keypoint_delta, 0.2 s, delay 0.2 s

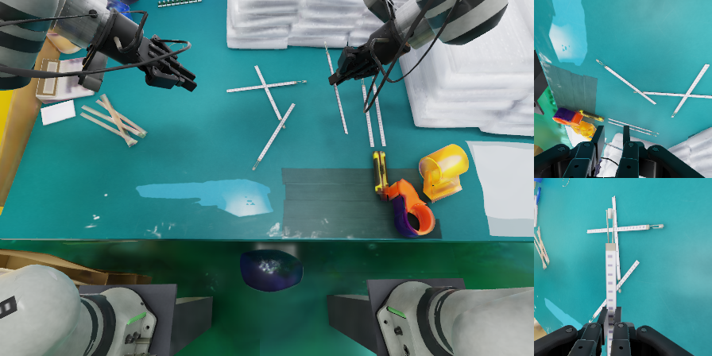R 172 535 479, -62 79 1, 77 60 21, 10. L -166 456 404, 67 75 -1, -20 19 96, 24. Camera 704, 0 93 37, 100 0 0

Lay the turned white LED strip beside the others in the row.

R523546529612563504604533493 L499481520417543505387562494
